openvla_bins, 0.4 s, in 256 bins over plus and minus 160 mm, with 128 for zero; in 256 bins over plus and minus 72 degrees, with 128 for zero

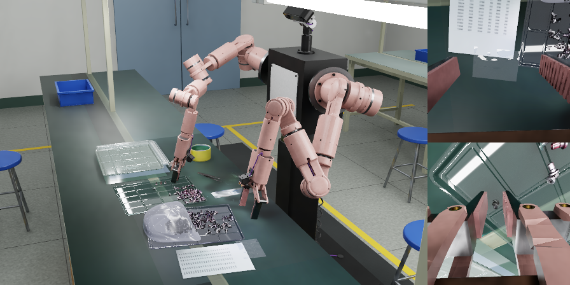R -154 142 2000, -24 89 39, -26 32 -91, 17. L 102 211 1510, -23 94 24, -34 -30 89, 81. Camera 837, 0 -94 -34

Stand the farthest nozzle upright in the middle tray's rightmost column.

128 124 127 128 128 128 56 128 128 128 128 128 128 255
